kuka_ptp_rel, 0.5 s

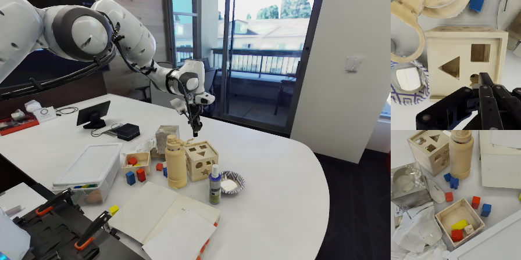R joints -11 52 2 -77 -3 128 31, 725 -122 216, -2 0 -100, 64 76 -1, 0. Camera 16 -546 658, 77 46 -45, 50 -86 -2

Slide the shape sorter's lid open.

PTP_REL {A1 0.52, A2 6.19, A3 -0.20, A4 5.48, A5 0.05, A6 0.73, A7 0.24}
